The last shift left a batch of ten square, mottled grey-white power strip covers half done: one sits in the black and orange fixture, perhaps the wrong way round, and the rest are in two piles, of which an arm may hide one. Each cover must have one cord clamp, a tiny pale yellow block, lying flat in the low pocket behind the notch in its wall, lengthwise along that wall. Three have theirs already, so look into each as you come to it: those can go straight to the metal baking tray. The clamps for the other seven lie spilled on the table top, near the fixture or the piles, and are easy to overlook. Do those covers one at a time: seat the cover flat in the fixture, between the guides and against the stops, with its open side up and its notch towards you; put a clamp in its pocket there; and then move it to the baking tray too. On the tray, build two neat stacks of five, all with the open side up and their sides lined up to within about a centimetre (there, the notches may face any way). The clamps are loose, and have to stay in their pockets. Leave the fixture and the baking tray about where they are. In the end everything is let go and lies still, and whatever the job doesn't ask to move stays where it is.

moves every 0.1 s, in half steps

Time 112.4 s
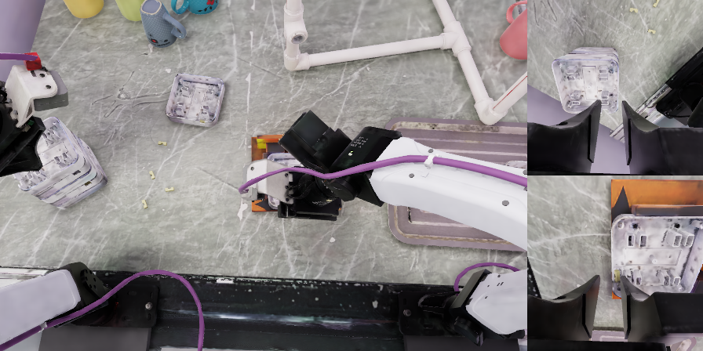C571 R516667292463593498498501600030 L411631303530593522560500420030

R505498497 L477500479501492502500
L490498490
L499496498
L500496500
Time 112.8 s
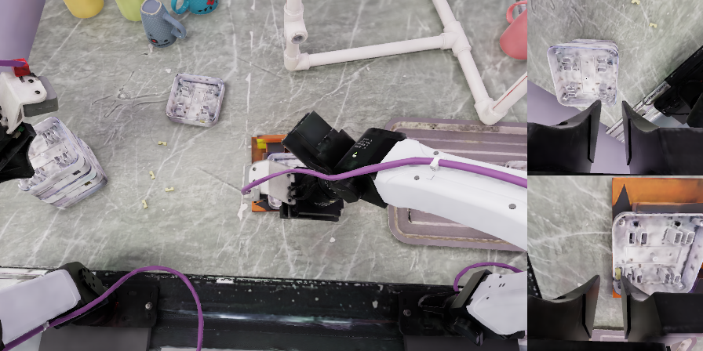C571 R516666292462593499497500600030 L409632301529593522562499421030

L500496500
L500496500
L500496500
hold
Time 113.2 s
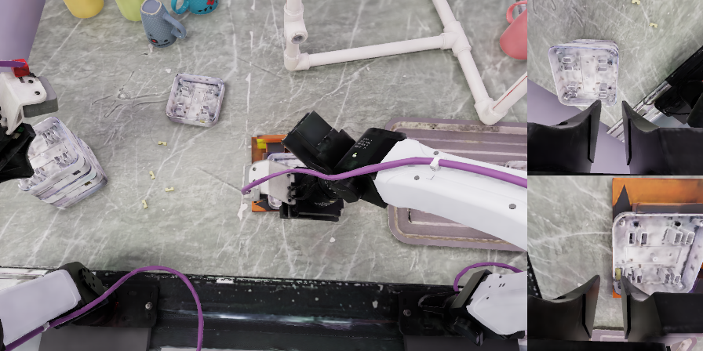C571 R516666292462593499497500600030 L409631301529593523561500421030

hold
hold
hold
R502502499500500500488 L501502502
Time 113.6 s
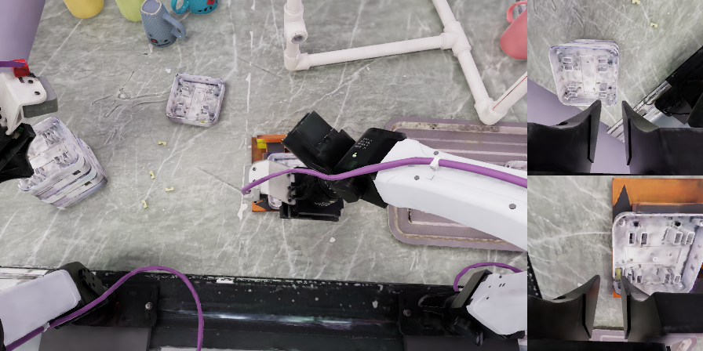C571 R516666292462593499497500600029 L409631301529593523561501421030

R502502499498500501488 L503504501500502500500
R502504499498500501491 L507512501498504501500
R498504501 L507518501
R497506499 L509526500501506502500
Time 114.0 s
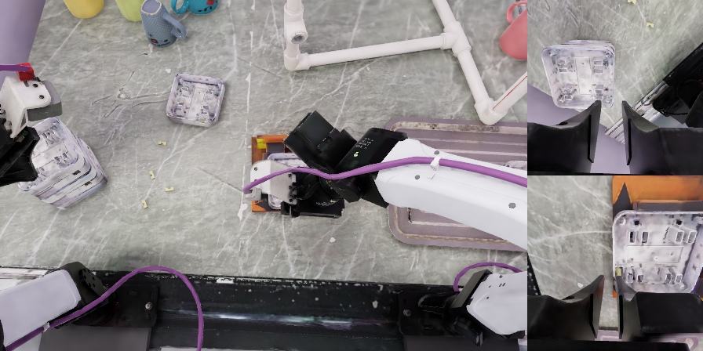C571 R517667292462593498498501600019 L410633300530593521560498420030

R497510499 L508528502502506503500
R500512500 L504530507504504503500
R498512501 L501530511505504504500
R499512503 L496532514505502504500
